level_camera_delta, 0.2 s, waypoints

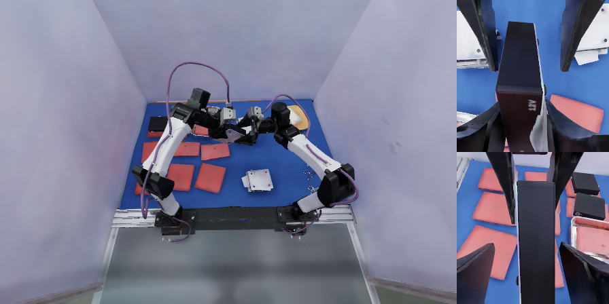R 33 655 446, -99 11 -4, -5 -10 99, 66. L -11 652 449, 79 61 9, 5 9 -100, 32. Camera 955, 0 88 47, 100 0 0

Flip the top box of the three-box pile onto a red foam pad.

R544468496492506499505 L442501497499500499484
